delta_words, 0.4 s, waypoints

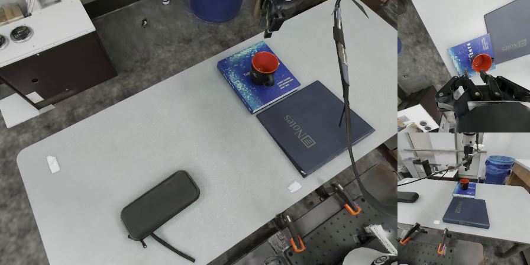R 207 559 583, 3 100 -6, 17 -6 -98, 39. Camera 768, 0 92 39, 100 0 0

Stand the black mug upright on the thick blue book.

R right 3 up 5 near 5 tipnear 2 ccw 1 open 1
